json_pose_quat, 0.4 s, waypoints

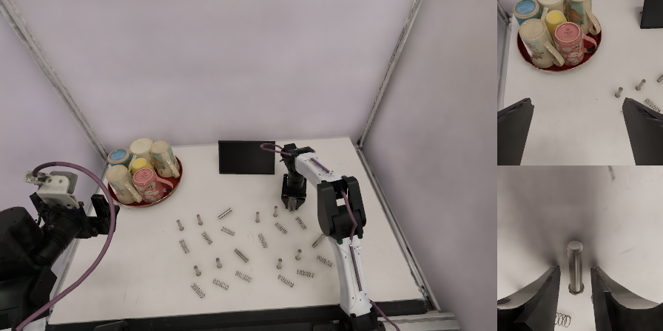R 428 -213 14, 8 -3 -100, -23 -97 1, 32. L 248 310 344, 96 -7 -29, -9 -100 -4, 87. Camera -105 -46 859, 66 -1 -75, -5 -100 -3
{"right": {"position": [0.428, -0.213, 0.014], "rotation": [0.010, 0.992, -0.114, 0.042], "gripper": 0.032}, "left": {"position": [0.248, 0.310, 0.344], "rotation": [0.011, 0.801, -0.048, 0.597], "gripper": 0.087}}

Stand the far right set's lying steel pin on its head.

{"right": {"position": [0.429, -0.212, 0.014], "rotation": [0.009, 0.993, -0.113, 0.043], "gripper": 0.017}, "left": {"position": [0.248, 0.310, 0.345]}}
